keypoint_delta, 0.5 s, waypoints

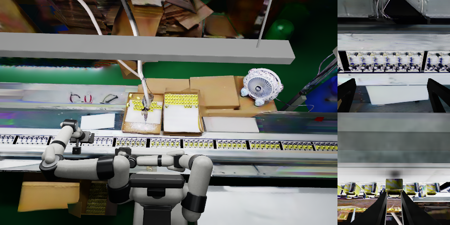R -265 1291 420, 1 81 58, -100 0 1, 17. L -497 1169 430, -1 100 0, -100 -1 2, 89. Camera 1288, 2 88 48, 100 -2 0

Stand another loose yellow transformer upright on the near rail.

R497508500490499502506499501 L500500500500500500500500500
